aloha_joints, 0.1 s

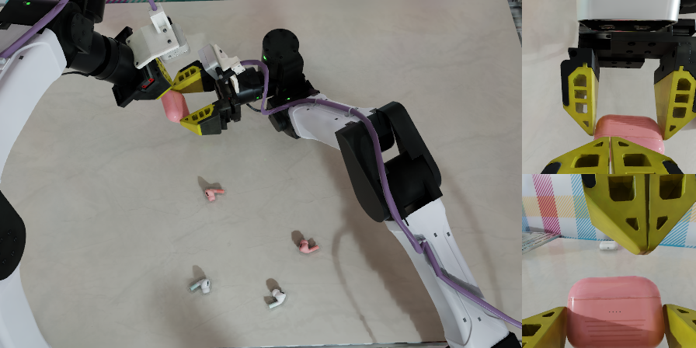R joints 28 156 112 50 -79 7, 438 117 104, -30 95 2, 96 30 0, 60. L joints -11 116 106 -58 29 54, 448 134 156, 22 -53 -82, -94 -34 -3, 0. Camera -10 -6 795, 42 -1 -91, -4 -100 -1
[-0.200, 2.032, 1.851, -1.009, 0.501, 0.945, 0.00, 0.495, 2.729, 1.962, 0.872, -1.387, 0.117, 0.65]

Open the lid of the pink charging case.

[-0.210, 2.052, 1.842, -1.016, 0.530, 0.955, 0.00, 0.494, 2.821, 2.063, 1.021, -1.400, 0.300, 0.50]
